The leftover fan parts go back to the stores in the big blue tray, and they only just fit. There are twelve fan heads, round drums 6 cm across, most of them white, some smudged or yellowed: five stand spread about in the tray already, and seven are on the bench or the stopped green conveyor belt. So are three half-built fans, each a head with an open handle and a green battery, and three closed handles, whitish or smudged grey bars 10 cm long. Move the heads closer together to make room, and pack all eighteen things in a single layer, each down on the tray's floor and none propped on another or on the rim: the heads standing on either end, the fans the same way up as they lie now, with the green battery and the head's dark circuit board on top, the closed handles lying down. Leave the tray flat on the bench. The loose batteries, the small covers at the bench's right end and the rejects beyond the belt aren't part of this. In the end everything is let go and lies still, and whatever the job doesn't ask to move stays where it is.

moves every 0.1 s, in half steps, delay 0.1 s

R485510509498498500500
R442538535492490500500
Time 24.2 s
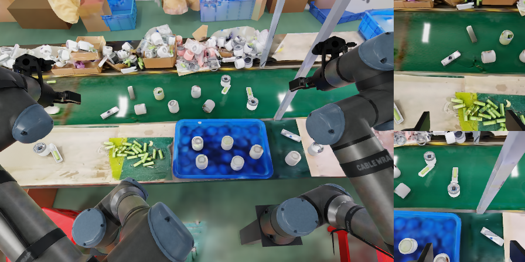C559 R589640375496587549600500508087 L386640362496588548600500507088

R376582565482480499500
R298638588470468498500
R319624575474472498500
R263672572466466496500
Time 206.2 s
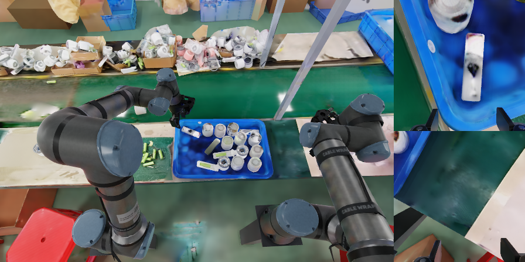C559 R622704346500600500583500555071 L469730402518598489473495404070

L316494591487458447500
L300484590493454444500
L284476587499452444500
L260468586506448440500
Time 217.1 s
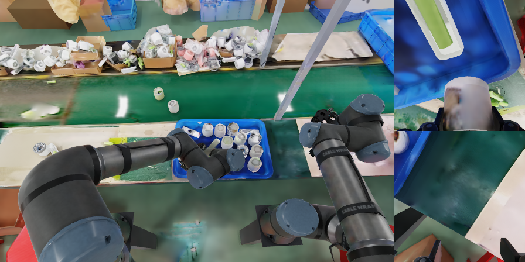C559 R622704346500600500583500555071 L480720346438571534451500413056

L500536498
L498532498
L498530498
L500530500
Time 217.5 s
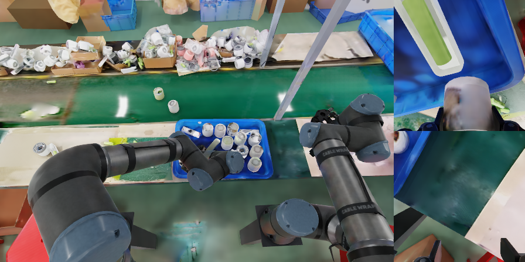C559 R622704346500600500583500555071 L480724345438571534451500413056

L500530500
L500528500
L500526500
L500524500
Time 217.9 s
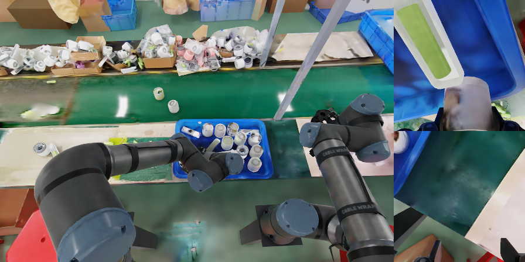C559 R622704346500600500583500555071 L480727345438571534451500413056

L500522500
L500520500
L498518498
L498516498
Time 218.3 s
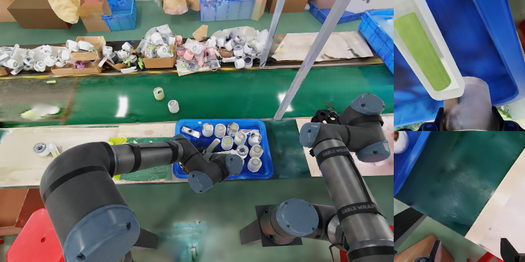C559 R622704346500600500583500555071 L480729346439571534451500413056

L498514498
L500514500
L500512500
L500512500
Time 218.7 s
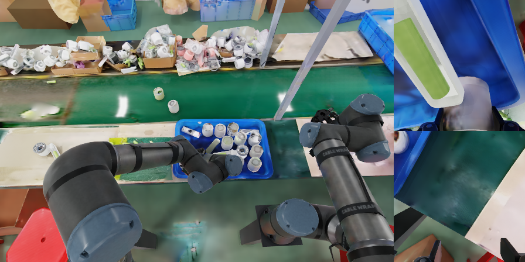C559 R622704346500600500583500555071 L480731345438571534451500413056

L500512500
L500512500
L500512500
L500510500
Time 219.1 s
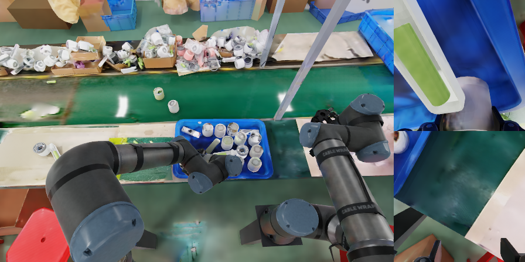C559 R622704346500600500583500555071 L480732346439571534451500413056

L500510498
L498510498
L498510498
L500512498
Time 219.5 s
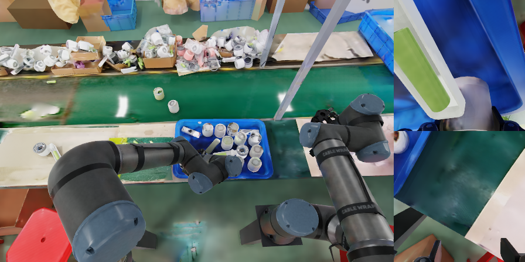C559 R622704346500600500583500555071 L480733345438571534451500413056

L500510500
L500508500
L500506500
hold
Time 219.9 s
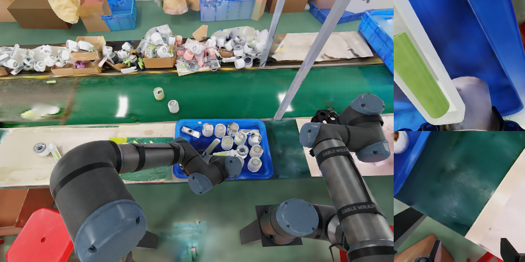C559 R622704346500600500583500555071 L480734345438571534451500413056

hold
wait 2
L500500500500498500515
L500500500500498500515
L500486500500500500515
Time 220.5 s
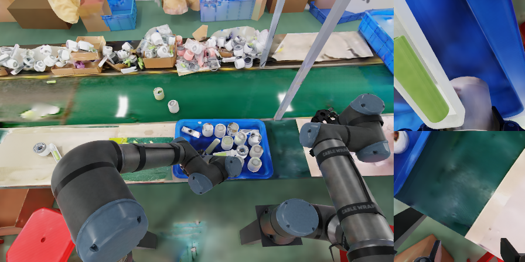C559 R622704346500600500583500555071 L480734345438571534452500413056

L500474500500500500515
L500462500500500500510
L502452502
L502448502
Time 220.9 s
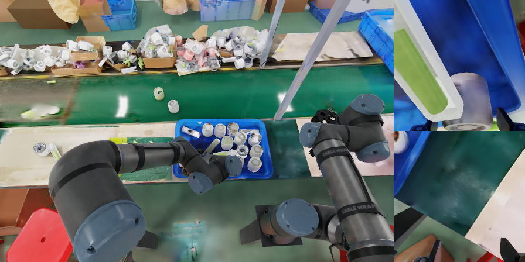C559 R622704346500600500583500555071 L480731345438571534452499412071

L502446502
L502446502
L502454500
L502466500
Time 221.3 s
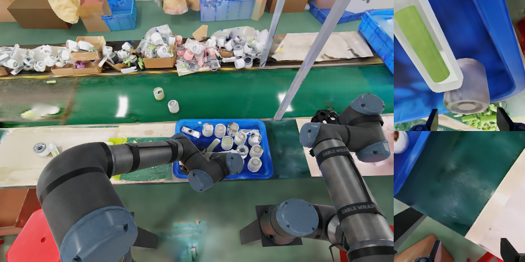C559 R622704346500600500583500555071 L480726345438571534452499412071

L502478500
L502486500
L502492502
L502494502
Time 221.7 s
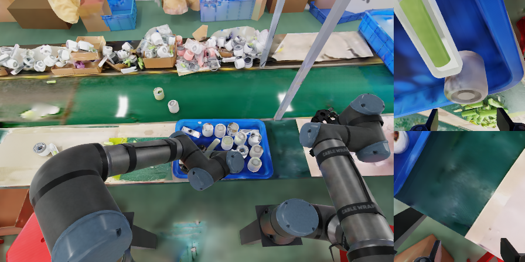C559 R622704346500600500583500555071 L480723345438571534452499412071

L500498500
hold
hold
hold
